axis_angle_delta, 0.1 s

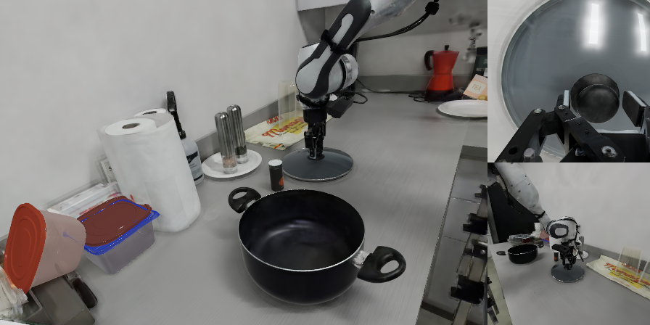R 645 -204 49, -3 1 -100, -9 100 1, 63. Camera 257 599 469, 60 -67 -44, -78 -61 -13

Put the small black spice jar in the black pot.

position: 0.4 1.2 4.1; rotation: -0.64 -0.74 -0.17 0.4; gripper: 7.0
